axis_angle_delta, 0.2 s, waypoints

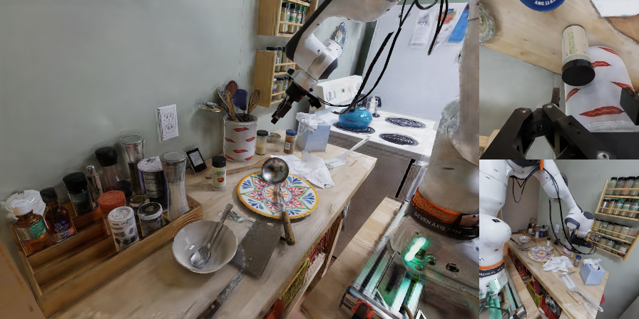R 595 -123 168, 42 32 -85, -59 81 0, 67. Camera 28 646 459, 62 -63 -46, -69 -72 5

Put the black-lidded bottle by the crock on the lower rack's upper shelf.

position: 1.0 0.6 -2.6; rotation: -0.70 0.57 0.42 0.1; gripper: 6.8
